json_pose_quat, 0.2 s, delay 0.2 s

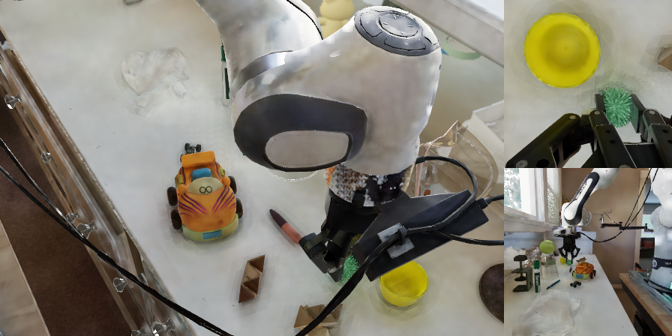R 483 -194 24, 1 0 -100, -100 8 -1, 29. Camera 180 -445 603, 37 58 -73, 84 -54 0
{"arm": {"position": [0.483, -0.194, 0.024], "rotation": [0.001, -0.679, 0.734, -0.005], "gripper": 0.029}}

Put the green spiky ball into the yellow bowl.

{"arm": {"position": [0.483, -0.195, 0.046], "rotation": [0.001, -0.678, 0.735, -0.006], "gripper": 0.000}}
